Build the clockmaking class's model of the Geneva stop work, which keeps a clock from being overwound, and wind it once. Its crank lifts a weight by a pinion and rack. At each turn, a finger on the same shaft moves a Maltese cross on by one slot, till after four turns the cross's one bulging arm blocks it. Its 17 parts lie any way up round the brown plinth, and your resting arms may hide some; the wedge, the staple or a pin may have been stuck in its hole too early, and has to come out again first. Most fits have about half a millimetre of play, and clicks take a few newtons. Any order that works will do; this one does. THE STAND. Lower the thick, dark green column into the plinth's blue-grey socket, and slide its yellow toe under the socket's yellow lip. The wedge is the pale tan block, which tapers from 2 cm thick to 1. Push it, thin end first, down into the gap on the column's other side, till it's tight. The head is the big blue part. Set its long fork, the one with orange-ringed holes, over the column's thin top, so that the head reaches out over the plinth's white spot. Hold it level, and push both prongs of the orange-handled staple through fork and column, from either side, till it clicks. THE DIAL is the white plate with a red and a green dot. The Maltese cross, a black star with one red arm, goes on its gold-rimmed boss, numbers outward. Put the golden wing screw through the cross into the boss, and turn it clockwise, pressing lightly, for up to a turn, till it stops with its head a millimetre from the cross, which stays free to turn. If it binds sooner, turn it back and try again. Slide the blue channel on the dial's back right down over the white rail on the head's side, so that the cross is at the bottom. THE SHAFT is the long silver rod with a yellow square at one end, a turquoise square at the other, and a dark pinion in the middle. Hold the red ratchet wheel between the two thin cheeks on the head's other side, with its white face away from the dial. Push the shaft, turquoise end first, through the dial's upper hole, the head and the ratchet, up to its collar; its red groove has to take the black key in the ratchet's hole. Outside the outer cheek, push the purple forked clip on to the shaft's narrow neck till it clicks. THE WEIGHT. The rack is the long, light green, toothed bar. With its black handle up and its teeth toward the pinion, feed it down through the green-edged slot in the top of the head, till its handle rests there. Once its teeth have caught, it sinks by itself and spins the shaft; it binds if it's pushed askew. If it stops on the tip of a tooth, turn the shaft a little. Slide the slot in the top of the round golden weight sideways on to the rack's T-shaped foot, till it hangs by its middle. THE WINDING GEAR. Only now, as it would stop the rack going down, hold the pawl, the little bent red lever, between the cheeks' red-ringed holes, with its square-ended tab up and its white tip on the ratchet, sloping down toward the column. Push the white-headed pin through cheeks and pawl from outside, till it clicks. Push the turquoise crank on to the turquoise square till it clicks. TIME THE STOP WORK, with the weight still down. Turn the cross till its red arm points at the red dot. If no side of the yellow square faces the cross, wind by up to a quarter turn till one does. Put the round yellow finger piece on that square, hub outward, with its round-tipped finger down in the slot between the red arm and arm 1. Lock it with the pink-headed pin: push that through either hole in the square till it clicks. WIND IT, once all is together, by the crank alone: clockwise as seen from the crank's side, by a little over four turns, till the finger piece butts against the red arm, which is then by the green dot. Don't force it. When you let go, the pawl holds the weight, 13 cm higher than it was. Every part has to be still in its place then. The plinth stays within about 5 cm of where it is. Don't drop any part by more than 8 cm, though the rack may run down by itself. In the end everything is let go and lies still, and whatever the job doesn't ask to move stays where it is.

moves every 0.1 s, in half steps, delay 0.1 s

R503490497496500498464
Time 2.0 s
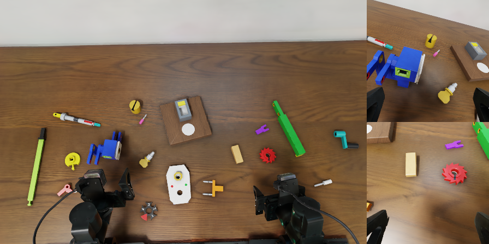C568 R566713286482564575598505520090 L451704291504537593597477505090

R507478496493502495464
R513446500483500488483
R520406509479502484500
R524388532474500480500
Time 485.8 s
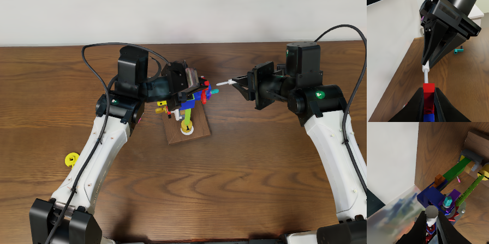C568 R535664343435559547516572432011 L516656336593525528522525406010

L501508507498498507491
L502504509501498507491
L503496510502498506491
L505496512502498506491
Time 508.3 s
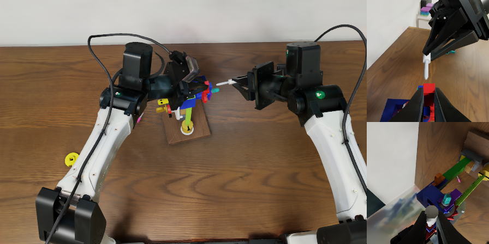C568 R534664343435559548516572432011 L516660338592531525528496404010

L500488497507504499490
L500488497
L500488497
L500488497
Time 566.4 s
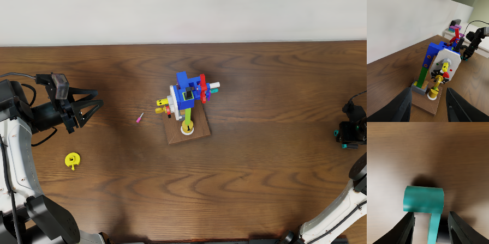C568 R640735329500600502600500497035 L450660328584519551555475420035

R503496503
R503496503500500500464
R503498503500500500464
R501500502500500500488
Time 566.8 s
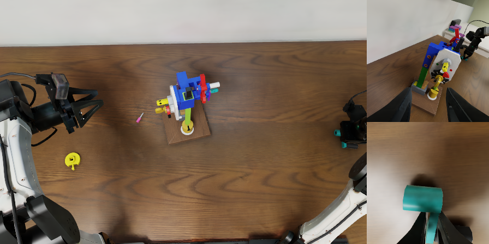C568 R640734329501600503600499497009 L450660328584519551555475420035

R499504498500500500494
R497502497500500500493
R496502495498500501493
R497502497
R497502497
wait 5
R502500496
R503498495
R503494495
R502490496
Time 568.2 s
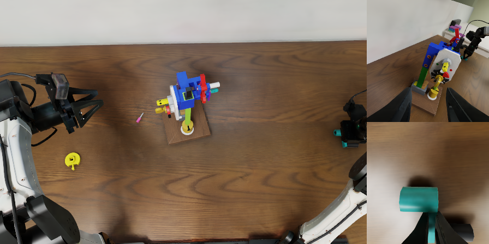C568 R641734329501600503600500497007 L450660328584519551555475420035

R503480497
R506470501
R508456504
R513440510507502496493
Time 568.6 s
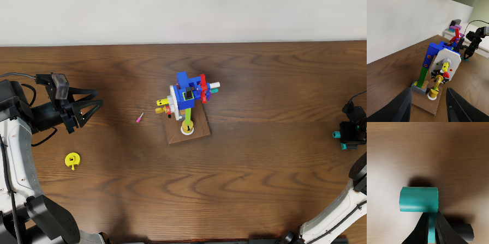C568 R639734327498600500600502497007 L450660328584519551555475420035

R497418525514500491493
R481398536517496486493
R441380551528492480493
R409374562535490477493
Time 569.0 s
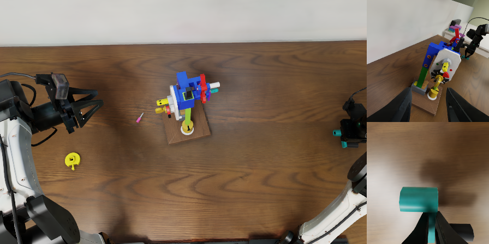C568 R635725330501600502600499499007 L450660328584519551555475420035

R379390555539490478493
R371410544539492481493
R366428529540494488493
R367432524542496491493
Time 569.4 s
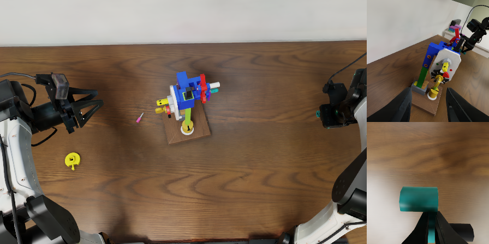C568 R611711340510596524599488508007 L450660328584519551555475420035

R365430518544496497493
R363430516547494500493
R364428513548494508493
R365428512547494510493
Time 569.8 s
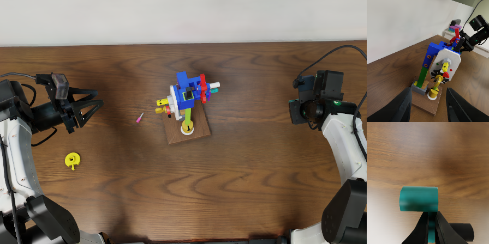C568 R589703344508589546598484513007 L450660328584519551555475420035

R367426508547492516493
R367424505545492520493
R369420498540492524493
R370418495537492526493
